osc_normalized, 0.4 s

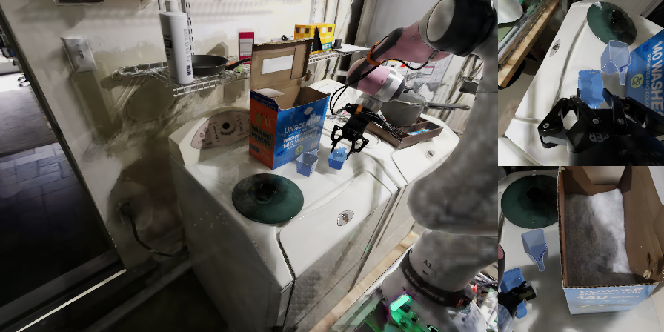R 433 -235 59, -3 56 -83, 93 33 18, 58. Camera 1 537 564, 65 -49 -58, -59 -80 2

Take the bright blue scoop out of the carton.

[0.000, 0.003, -0.038, 0.000, 0.000, 0.000, 0.60]
